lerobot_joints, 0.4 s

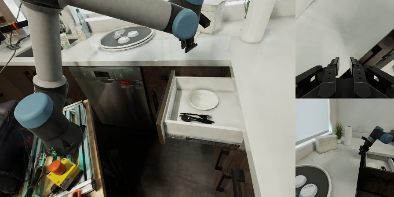R joints -257 -63 90 -124 -63 -12, 386 -597 69, 46 0 -89, -79 -45 -41, 23. Camera -351 -446 420, 73 10 -67, -1 -99 -16
{"j1.pos": -257.3, "j2.pos": -62.9, "j3.pos": 89.9, "j4.pos": -123.6, "j5.pos": -63.2, "j6.pos": -12.3, "grip.pos": 27}

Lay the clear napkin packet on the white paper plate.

{"j1.pos": -256.0, "j2.pos": -63.1, "j3.pos": 88.7, "j4.pos": -122.4, "j5.pos": -63.8, "j6.pos": -12.6, "grip.pos": 27}
